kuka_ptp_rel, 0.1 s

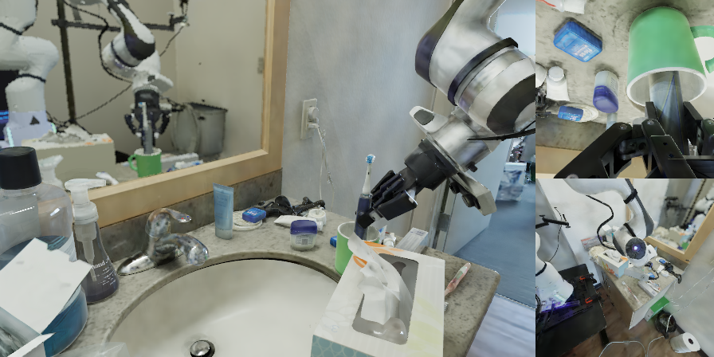R joints -6 12 -14 -136 82 143 -130, 543 -108 115, 51 42 -75, -62 78 1, 28. Camera 242 426 386, 68 -65 -33, -68 -73 4

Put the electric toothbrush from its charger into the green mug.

GRIP(60.4)
